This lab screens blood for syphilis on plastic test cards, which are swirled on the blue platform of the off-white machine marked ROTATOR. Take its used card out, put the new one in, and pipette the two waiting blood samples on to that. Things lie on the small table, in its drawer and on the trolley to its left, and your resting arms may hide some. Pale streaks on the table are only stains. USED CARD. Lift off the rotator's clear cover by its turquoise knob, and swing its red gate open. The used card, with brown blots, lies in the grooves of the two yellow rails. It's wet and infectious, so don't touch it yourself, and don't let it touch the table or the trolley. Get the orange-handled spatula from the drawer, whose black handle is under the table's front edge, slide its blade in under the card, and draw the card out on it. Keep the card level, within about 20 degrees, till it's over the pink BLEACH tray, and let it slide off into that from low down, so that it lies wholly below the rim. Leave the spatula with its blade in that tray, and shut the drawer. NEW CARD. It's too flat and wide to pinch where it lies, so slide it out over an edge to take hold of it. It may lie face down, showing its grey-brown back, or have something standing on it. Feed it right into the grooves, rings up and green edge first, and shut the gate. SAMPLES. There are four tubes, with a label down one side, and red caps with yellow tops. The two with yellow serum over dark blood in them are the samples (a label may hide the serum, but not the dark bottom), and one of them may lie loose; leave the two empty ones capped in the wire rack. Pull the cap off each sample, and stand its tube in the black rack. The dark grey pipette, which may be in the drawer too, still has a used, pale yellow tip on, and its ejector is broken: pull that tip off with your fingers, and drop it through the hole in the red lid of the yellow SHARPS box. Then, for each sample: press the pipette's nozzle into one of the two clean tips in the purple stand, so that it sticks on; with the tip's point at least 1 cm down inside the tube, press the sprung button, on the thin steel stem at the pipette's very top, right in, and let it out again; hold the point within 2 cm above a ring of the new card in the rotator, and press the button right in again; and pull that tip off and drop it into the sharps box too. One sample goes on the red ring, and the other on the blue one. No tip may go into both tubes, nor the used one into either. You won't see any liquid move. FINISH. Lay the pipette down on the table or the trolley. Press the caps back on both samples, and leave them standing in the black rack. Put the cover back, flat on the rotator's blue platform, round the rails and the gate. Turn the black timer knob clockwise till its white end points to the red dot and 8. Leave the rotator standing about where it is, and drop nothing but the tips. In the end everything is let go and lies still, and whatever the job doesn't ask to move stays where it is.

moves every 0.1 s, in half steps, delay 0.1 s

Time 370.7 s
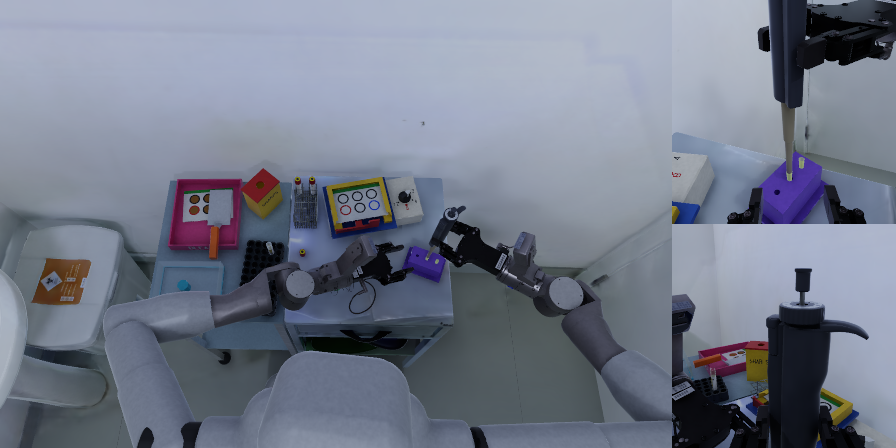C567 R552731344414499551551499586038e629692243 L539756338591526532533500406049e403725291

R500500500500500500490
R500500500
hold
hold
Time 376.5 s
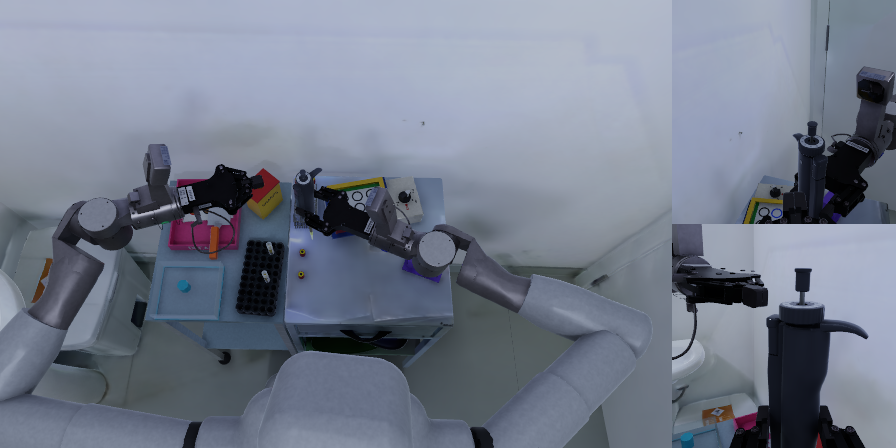C567 R481706349408500540540498592038e611697284 L467685348595507531531499405000e369692253

R425494498500494500490 L447444502503498494500
R451496501 L467462500
R451494501500496500490 L481472503503498496500
R444492504 L488474500503498494500
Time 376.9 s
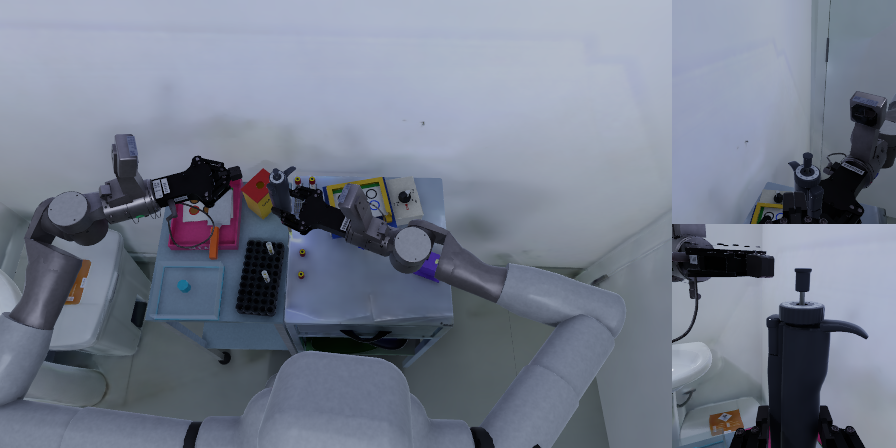C567 R470705349407501537537499593038e604699292 L459677348595503532532499405000e369691251

R441490499 L485474501505498495500
R453492499500498500490e465514524 L488480500
R469496500e477516514 L492486500
R482508501 L507494503
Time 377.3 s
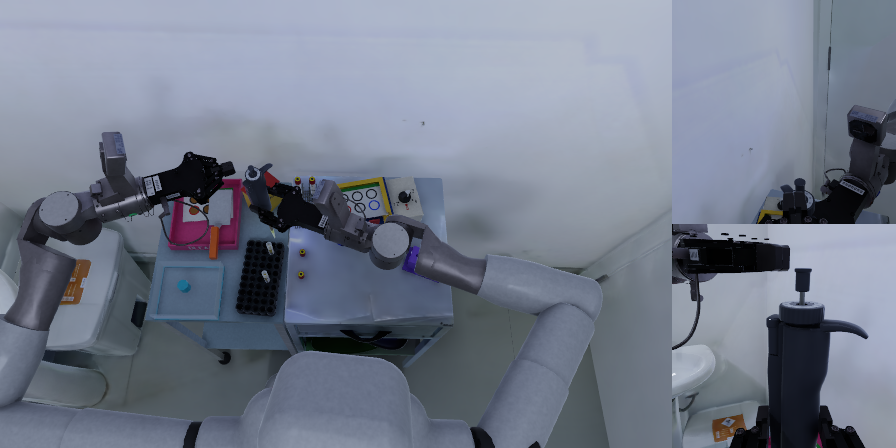C567 R460703349407501536536499593038e597700297 L456674349595500533533500405000e369691250

R487516502 L518502503
R490518500 L520506502
R492516500 L518508501
R492514500500498500490 L516508503
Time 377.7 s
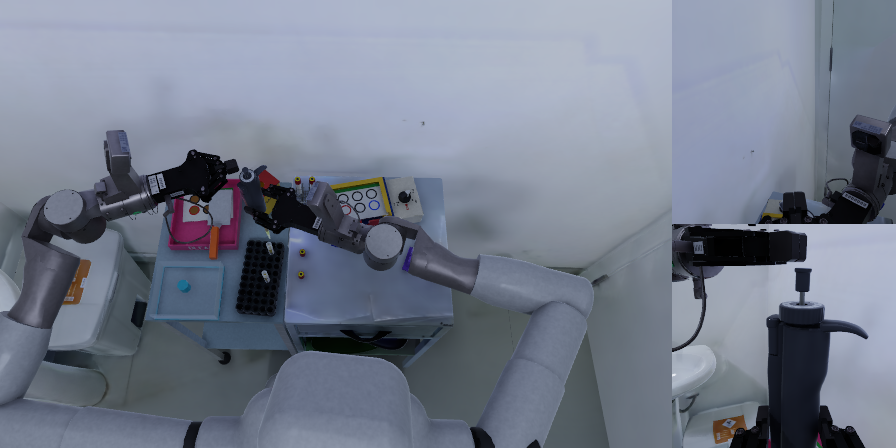C567 R457705349407501536536499593038e595701298 L459674350594500533533500406000e369691252

R491512502 L516508503
R491514502 L516508503
R492514499 L514508501
R496510499 L510504500
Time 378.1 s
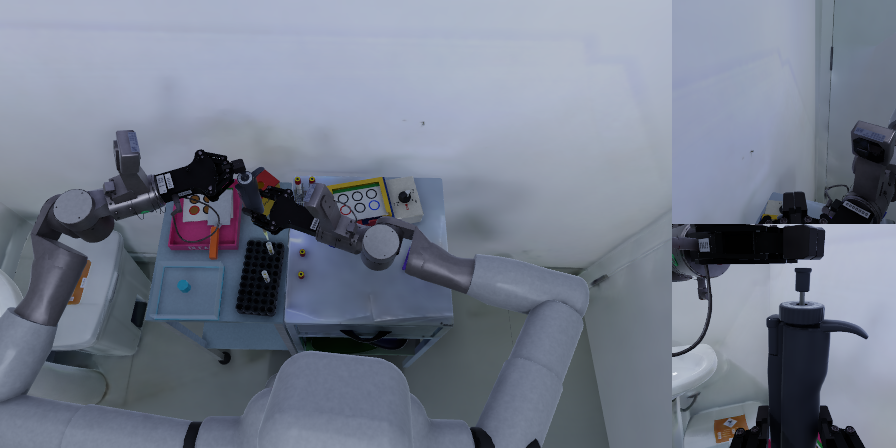C567 R456707349406501535535499594038e594702299 L461675351594500533533500406000e369692253

R498504502 L506502499
L505500497
hold
hold
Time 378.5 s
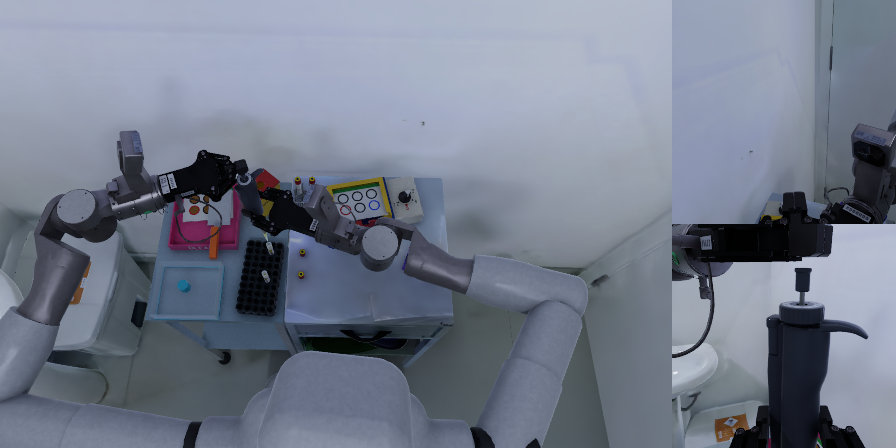C567 R456708349406501535535499594038e593703299 L462676351594500533533500406000e369692254

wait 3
R500510500 L500510500
R502520500 L500520500
R502528500 L500526500
R500526500 L500526502
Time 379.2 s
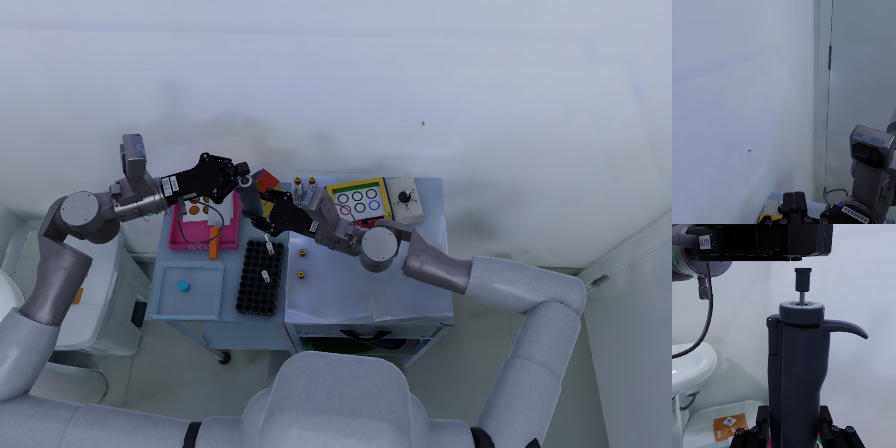C567 R456710349406500535535499594038e593704299 L462678351595500532532500405000e369692253

R500528500 L500528502
R500528498 L498530500
R500530500 L498530500
R498530500 L500530500
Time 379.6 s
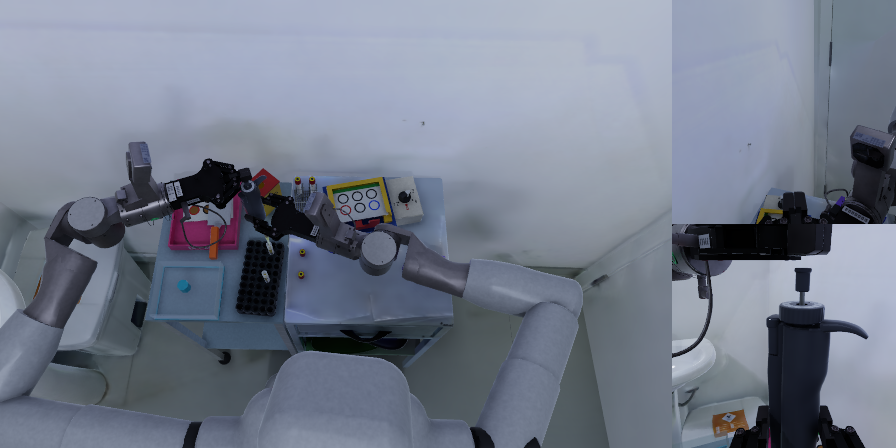C567 R456716350406500535535499594038e593706298 L462683351595500533533501405000e369693253

R498520498 L500530498
R498508498 L501528496
L500518498
L500516500
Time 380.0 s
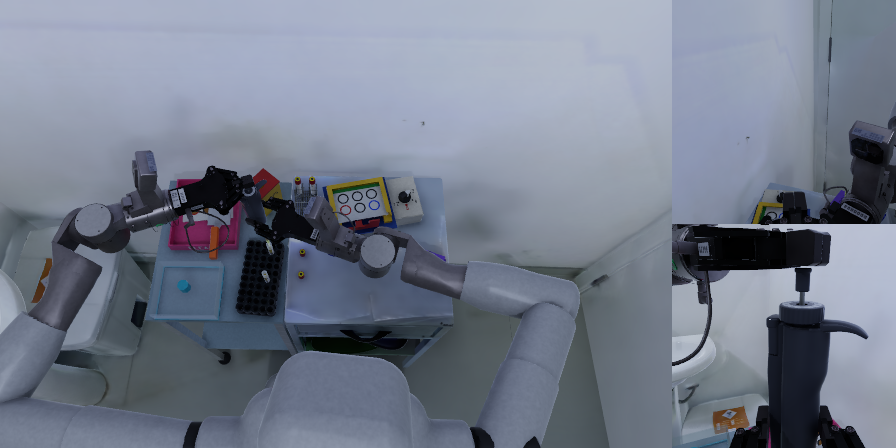C567 R456719350406501535535499594038e592707298 L462688350595500532532500405000e369693252

L500518500
L500520500
R500496500 L500522500
R500496500 L500522500
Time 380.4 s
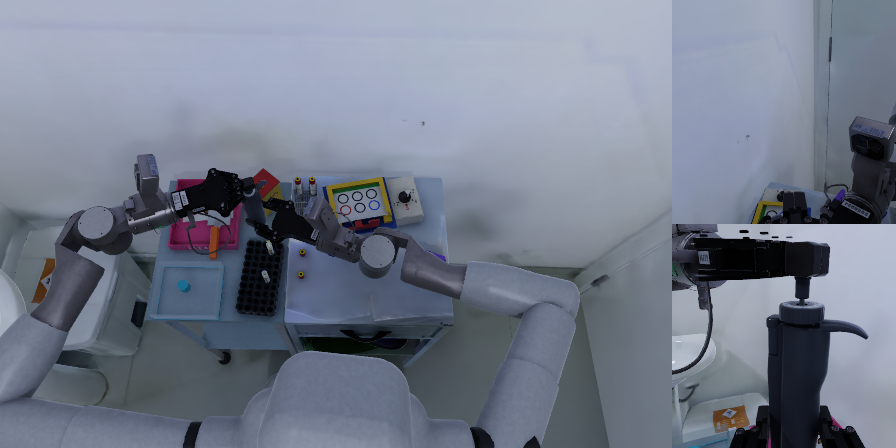C567 R456720350406501535535499594038e592707298 L462690350595499532532501405000e369693252

R500496500 L500522500
R500496500 L498516500
R500496500 L498514500
R500496500 L500514500
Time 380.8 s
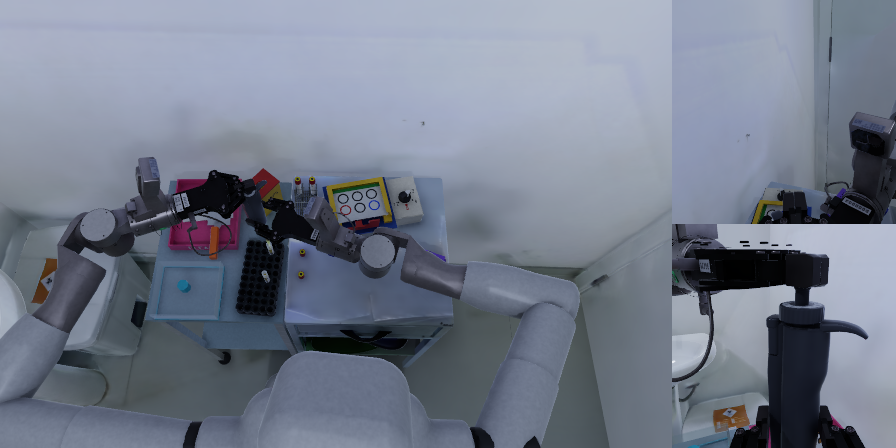C567 R456720350406501535535499594038e592707298 L462691350595499533533501405000e369693252

R500496500 L500514500
R500496500 L500514500
R500496500 L500514500
L498514500
L498514500
L500504500
L500494500
L500484500
L498480500
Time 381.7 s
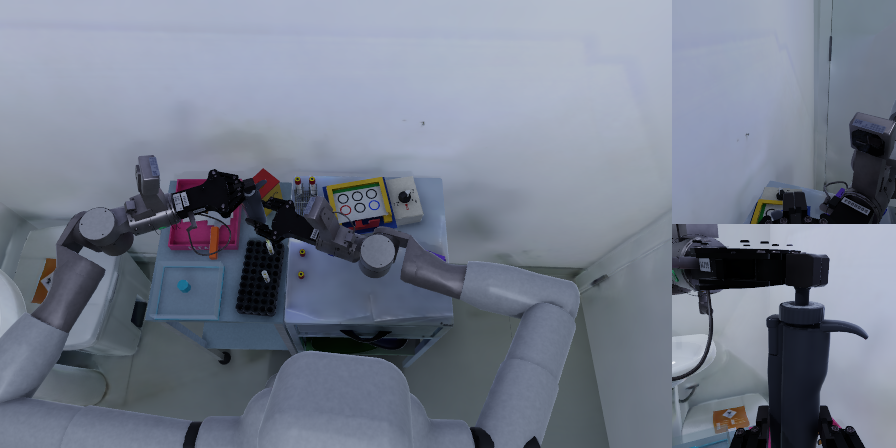C567 R456719350406501535535499594038e592707298 L463691350595500533533500405000e369693252

R500506500 L498476500
R500508500 L498474500
R500488500 L500464500
R500468500 L500452500
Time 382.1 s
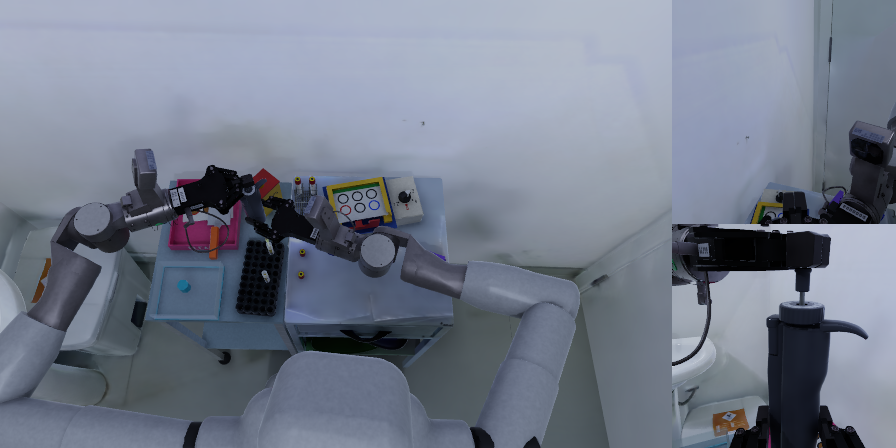C567 R456718350406500535535499594038e592707298 L463687350595501533533499405000e369693252

R502452500 L500444500
R504454503 L498444502
R528470515 L524458515
R554484527 L552470526
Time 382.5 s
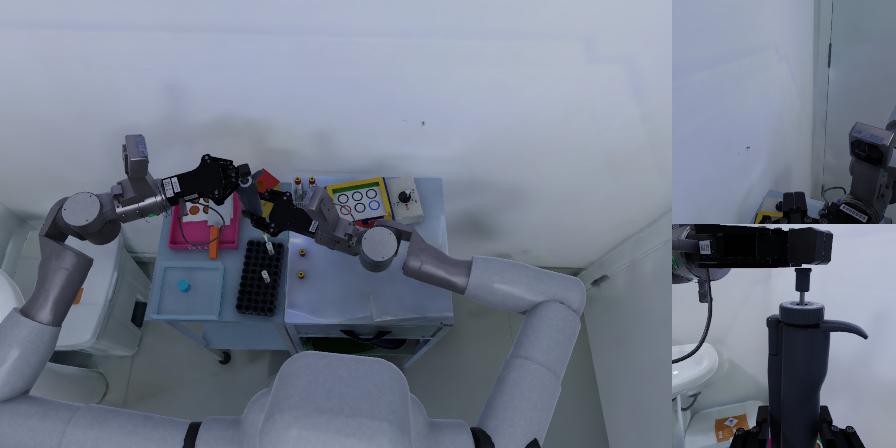C567 R456709349406500534534499594038e594703298 L463677351594501533533499406000e369692255

R559494534e535502474 L557482523
R558496536e533506474 L555482523
R564500537 L560484530
R560502536 L554486525
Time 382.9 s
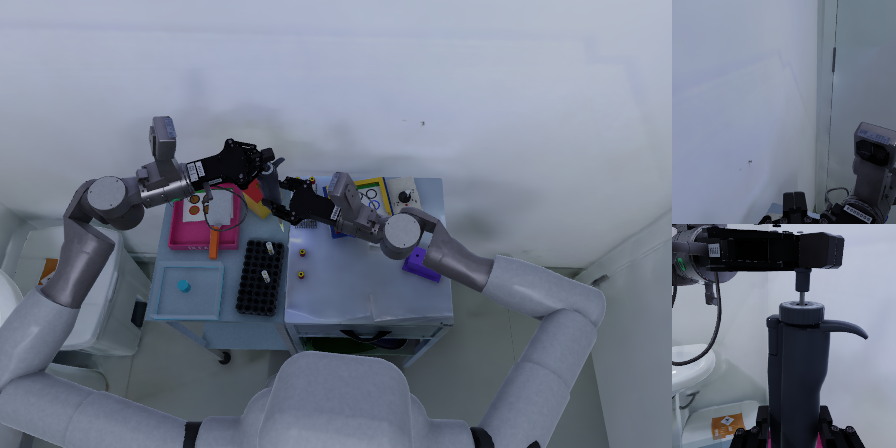C567 R467705354406500534534499594038e600702294 L475674357594500533533500406000e373694265

R561502534 L554488525
R565498535 L560490530e532520557
R560498538 L557492523e533520553
R560498536 L554488525
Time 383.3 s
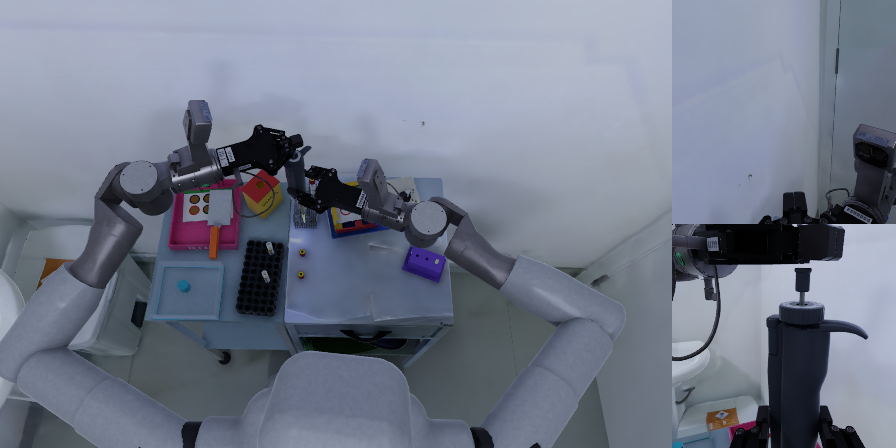C567 R479705360406500534534499594038e606701289 L486673362595501533533500405000e378697276

R565498535e520506479 L560490530
R562500536e516508481 L556490525
R562502536 L556490525
R565502535 L560488530
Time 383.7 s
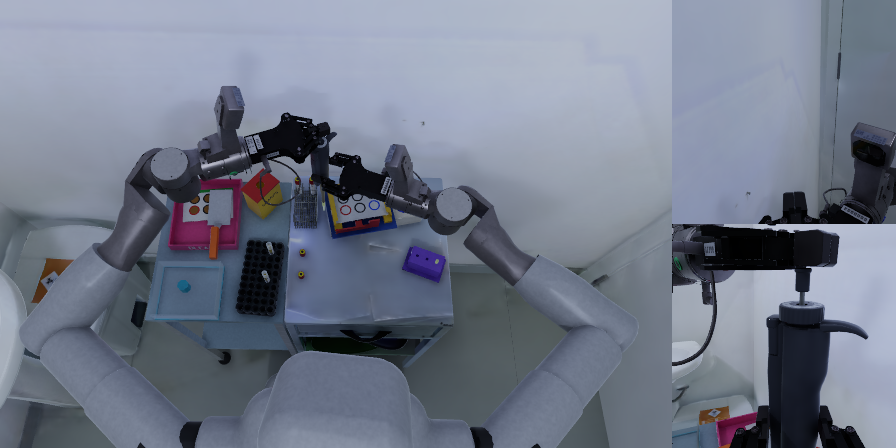C567 R490702366406500534534498594038e609701286 L498671368595500533533500405000e385698286

R561502534 L554490525
R544518527500502500490 L539510520
R533536520 L528528515
R520554512 L515540509
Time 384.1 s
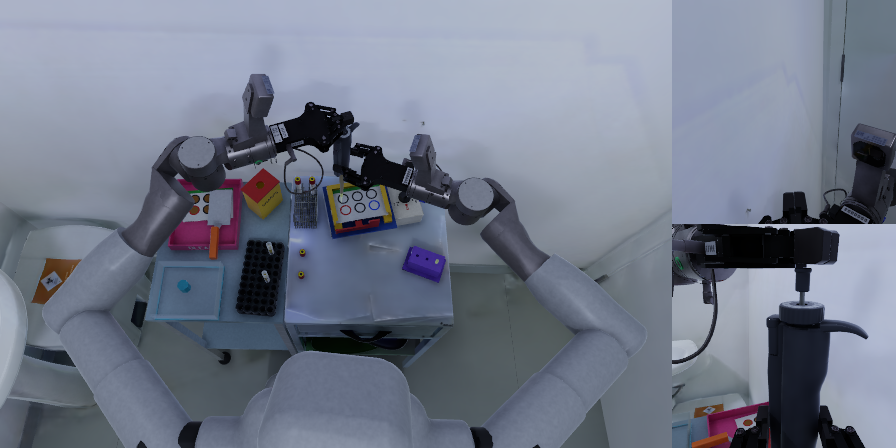C567 R500703371406499534534498594038e611701284 L507672372595500532532501405000e392699293

R509556506 L506544503e503528496
R504538503 L500528500e501522496
R502520502 L500522498
R500510500 L498520502
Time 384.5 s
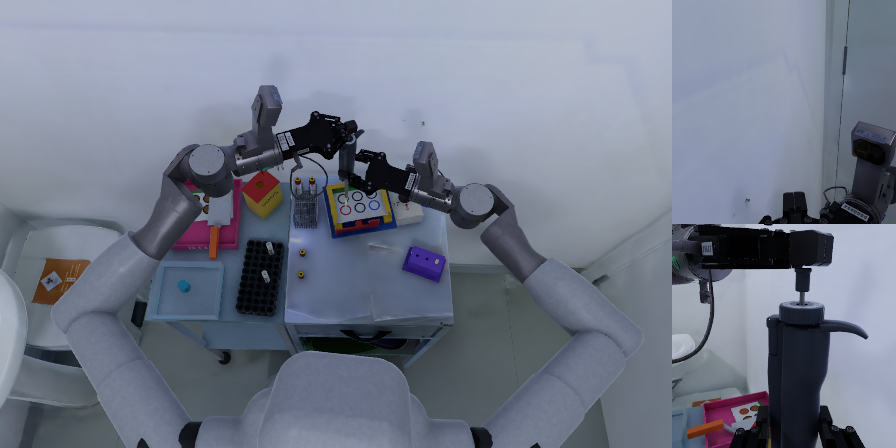C567 R502710372406499535535498594038e611703283 L509679373594500533533500406000e393702293

R500510500 L498520502
R500508502 L498522502
L498524502
L500526502
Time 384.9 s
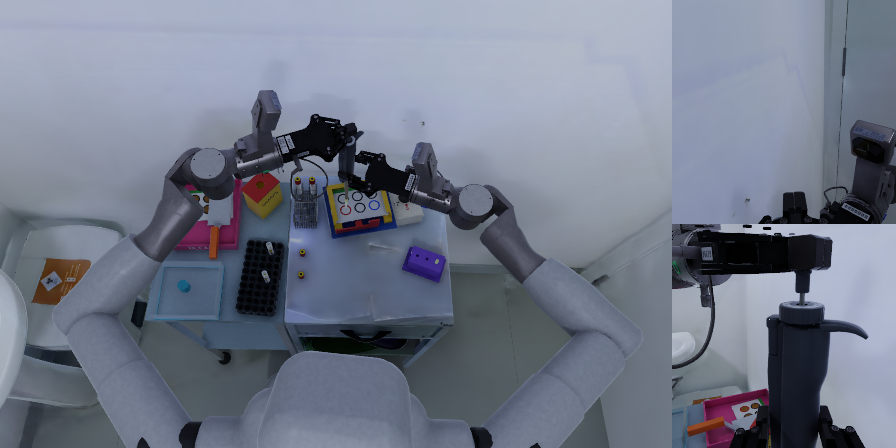C567 R502711372406500535535499594038e611703283 L508681373595499533533501405000e393704293

L500524500
L500524500
L500526500
L500522500
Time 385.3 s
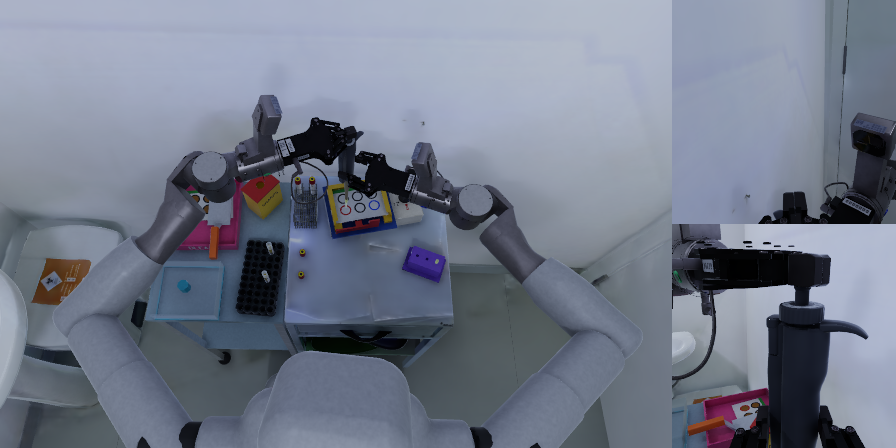C567 R502711372406500535535499594038e611703284 L508683373595499533533501405000e393705292

R500496500 L500520500
R500494500 L500518500
R500494500 L500518500
R500496500 L500518500
R500496500 L500518500
R500496500 L500518500
R500496500 L500518500
R500496500 L500518500
L500504500
L500488500
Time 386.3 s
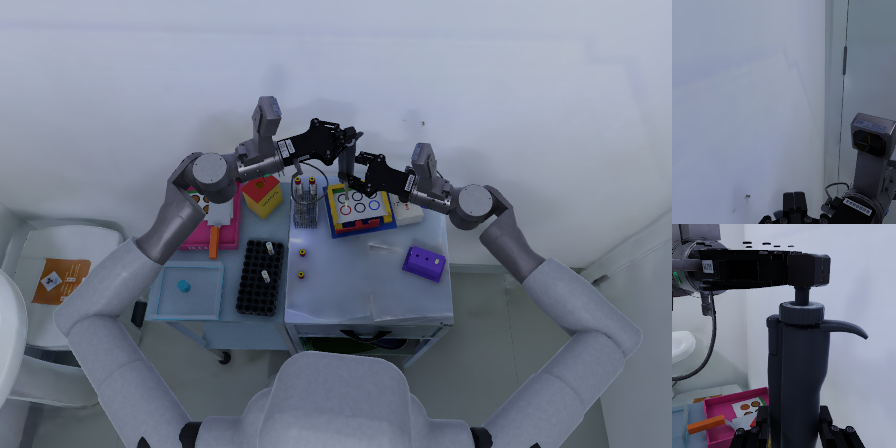C567 R502712372406501535535499594038e611703284 L508684373594498533533501406000e393705292

L500476500
L500468500
R500510500 L474460495500500500530
R500510500 L451456489500500500530
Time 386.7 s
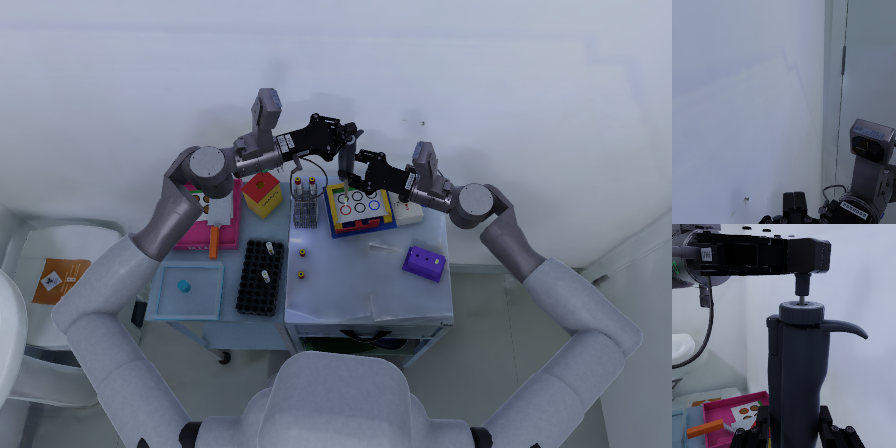C567 R502710372406499535535498594038e611703284 L508679373595500532532500405004e392703292

R500510500 L439452486502498500522
R500508498 L463468491502498500505
R500508500 L471510505500500502500
R500506500 L465544512497500506500
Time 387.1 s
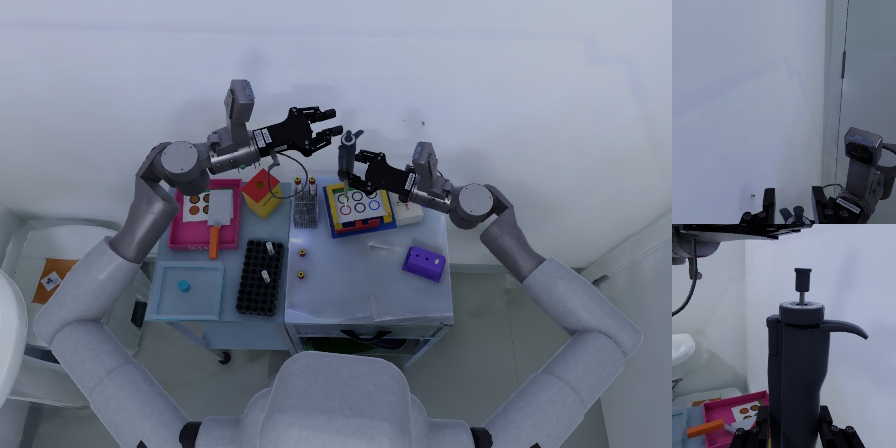C567 R502710372406499535535498594038e611703284 L499673371595501532532500405029e388700289

L455562522497498507500
L471542515e494516489
L469542514497498504500e496518489
L463546511497500504500
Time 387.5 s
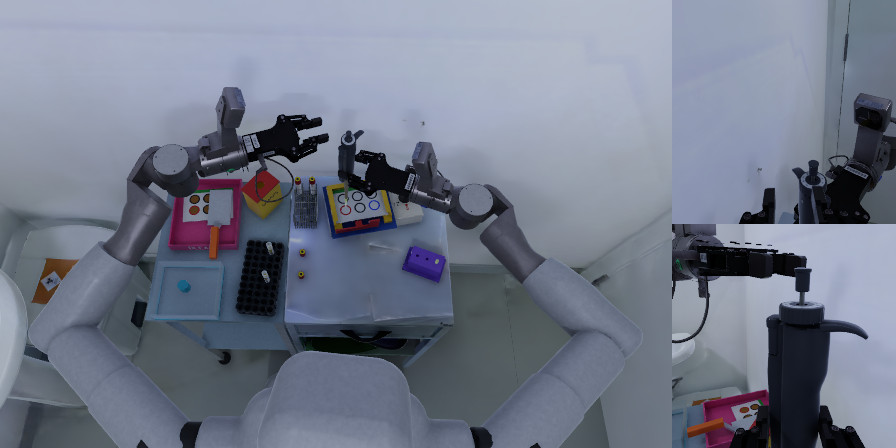C567 R502711372406500535535499594038e611703284 L493683373595505532532500405029e386702286

L454558518497500506500
L469540512
R500490500 L467542512497498506500
R500478500 L461550511499500506500
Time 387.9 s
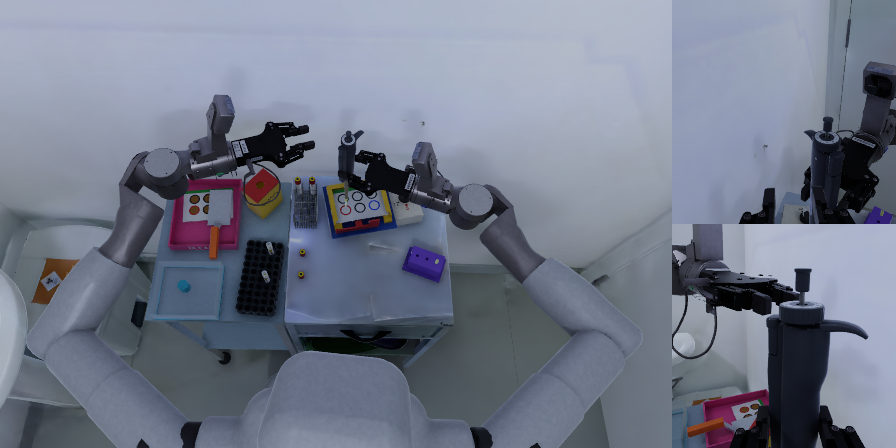C567 R502711372406500535535499594038e611703284 L486692375595508531532500405029e384704284

R498466500 L452562517497498506500
R500472500 L469544512
R478480508502504502490 L470542511497498506500
R457482514 L462550509499500508500
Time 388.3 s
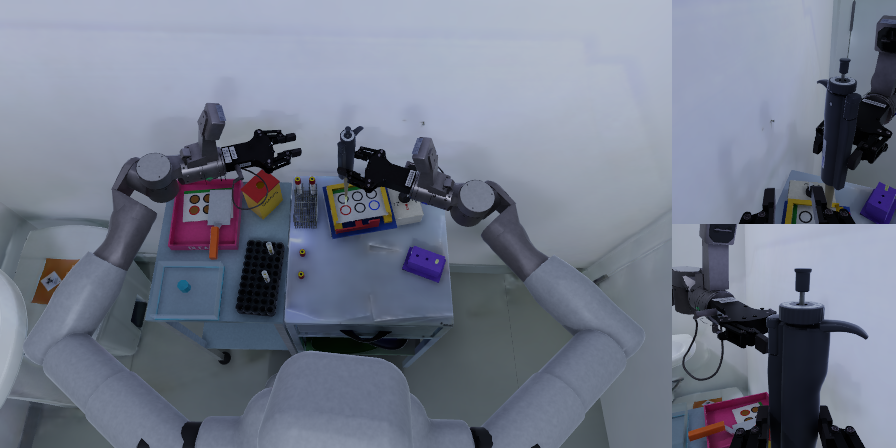C567 R502707373407500536536499593038e610702284 L479702378594512532532499405029e383705282

R437478508500502500490 L451560513497500507500
R460482507 L468542510
R458482508502502500490 L468542510497498504500e501514494
R444484516502504502490 L462550509499500506500
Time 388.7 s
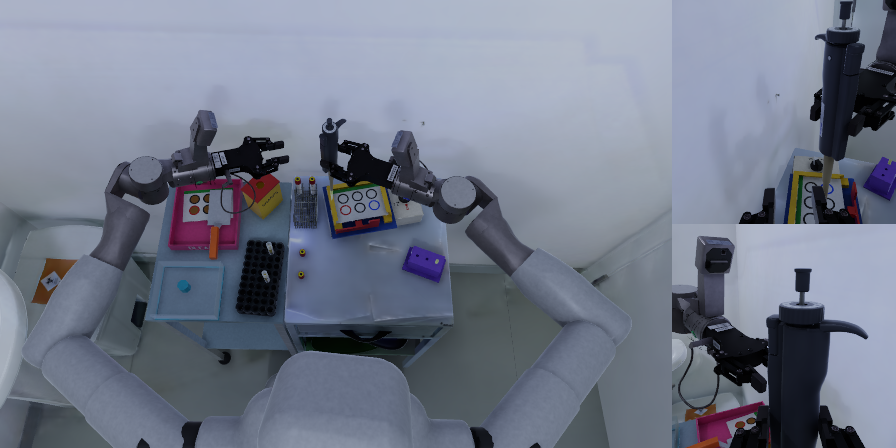C567 R493705375408501539539499592038e606702289 L472711379594516531531499405029e383706281

R430482513502504502490e457516533 L453558513497498506500
R456488508e472514521 L470536509
R456486508500502502490 L470542507497498506500
R446488516500506500490 L462550507499500508500
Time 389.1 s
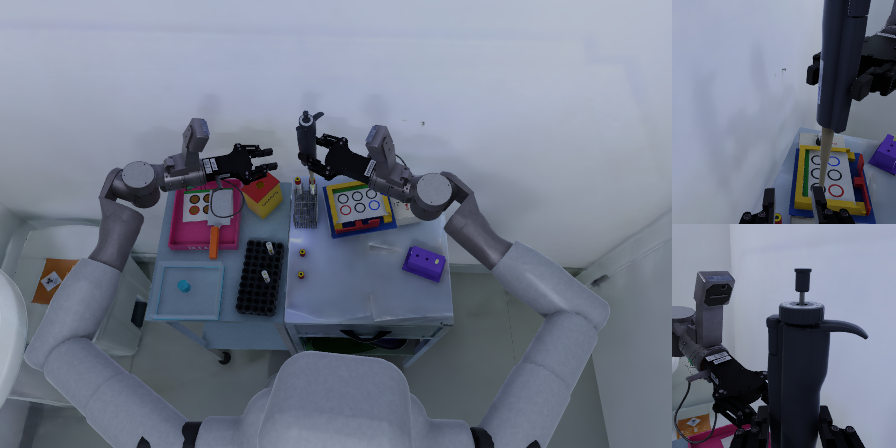C567 R482703378409500541541499591038e600704294 L465721381593520531532499405029e383708280

R432482514502504500490 L453562511497498507500
R454486508 L468540508
R457488510502504500490 L470542507499500506500
R446488516500506500490 L464552505499500508500
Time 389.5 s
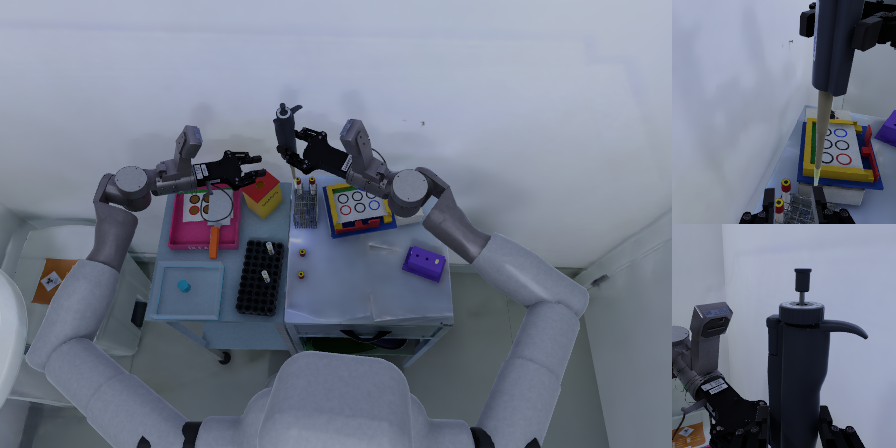C567 R472701381410500545545499590038e592704299 L457730382592525531532500405029e383709280

R431484509500504500490 L458562508496498509500
R454486508e461510515 L471542505497500506500
R458488506502502500490e461512513 L477542504497500504500
R455488512500504502490 L475548503499500506500
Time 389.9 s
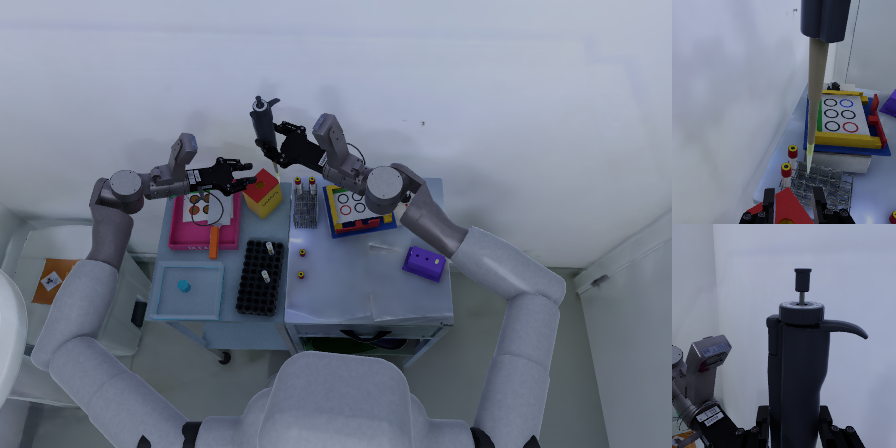C567 R461699384412500548548498588038e584704303 L451740383590529531532500405029e384710281

R452488507 L475550501497498507500
R462488507500502502490 L480538500
R472488509502504500490 L484530499499500504500
R481490503 L490520500
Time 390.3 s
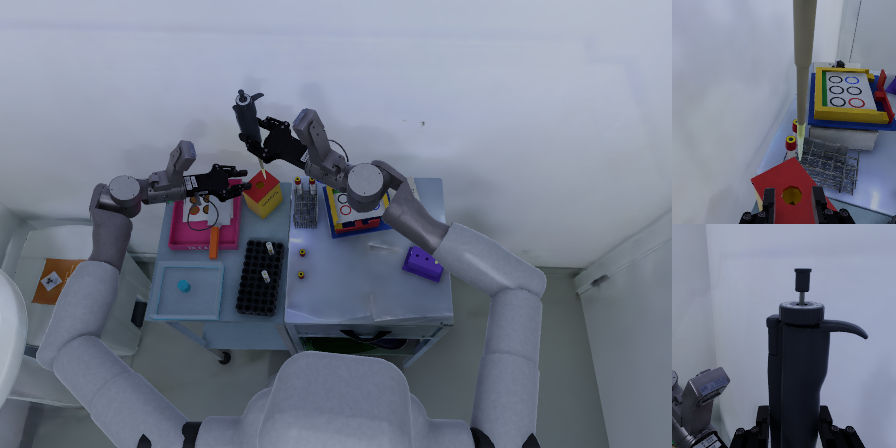C567 R453698386413500550550499587038e577705306 L446748384589533531533500406029e385711281

R487500502 L498506502
R491510502 L500502500
R491514502
R494514501500502502490
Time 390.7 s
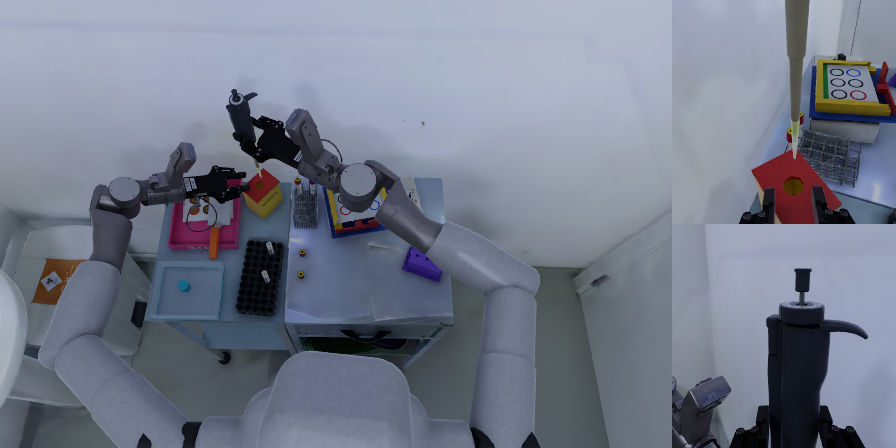C567 R451699386413500550550498587038e574705306 L446750384589534531533500406029e386712282

R494512501
R492512499
R492508500
R496504501
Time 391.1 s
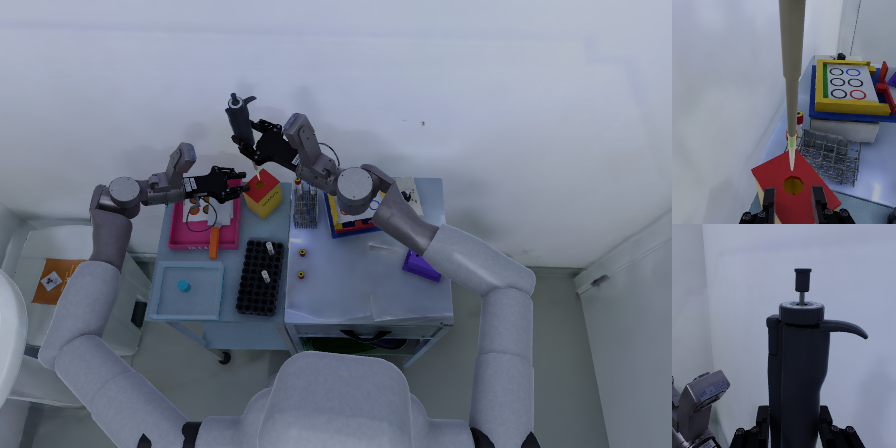C567 R450702386414500551551499586038e573706306 L446750384589534531533500406029e386712282

hold
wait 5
R499514496
R497528493
R497538495 L515506505
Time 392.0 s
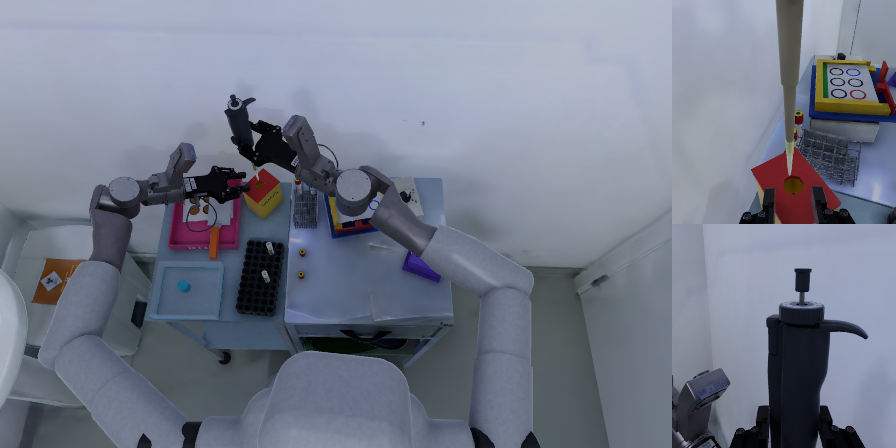C567 R449703386414499551551499586038e572707306 L446750384589534531533500406029e386712282

R498536498 L531510508
R500522500 L537512509
R500510500 L533510508
L529510510
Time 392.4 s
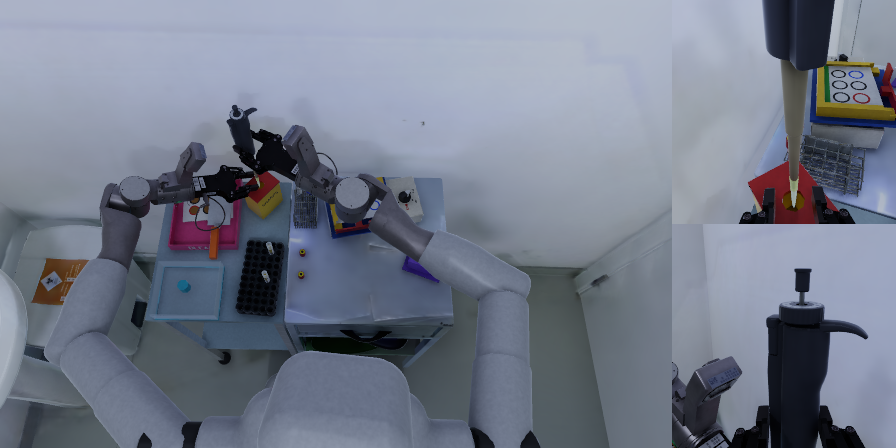C567 R449709386414500551551499586038e572710306 L451752385589534531533501405029e388713284

L525510509
L513506505498500500470
L504502501498500500470
L500498502500498500483
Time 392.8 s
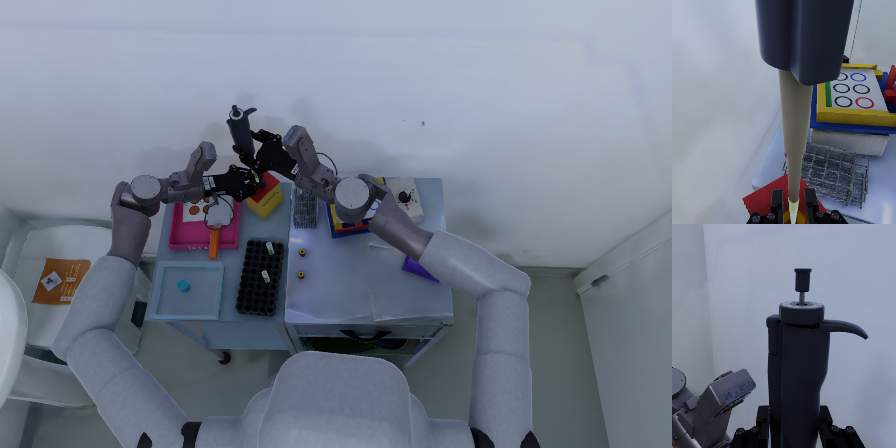C567 R449709386414499551551499586038e572710306 L455753386589534530532500405010e389714285

hold
hold
hold
hold
